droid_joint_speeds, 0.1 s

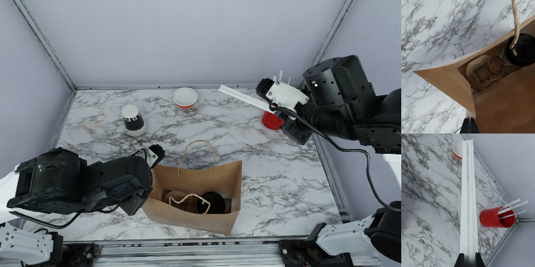R joints 44 84 124 -88 16 -21, 246 -230 418, 67 25 -70, 68 -59 44, 10. L joints -77 89 107 -85 -19 -32, 121 96 301, 40 -28 -87, -65 -76 -6, 2. Camera -85 -34 827, 56 -2 -83, -2 -100 1

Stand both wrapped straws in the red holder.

[-0.23, 0.19, -0.03, -0.06, 0.51, -0.79, 0.90, 0.00, 0.00, 0.00, 0.00, 0.00, 0.00, 1.00]
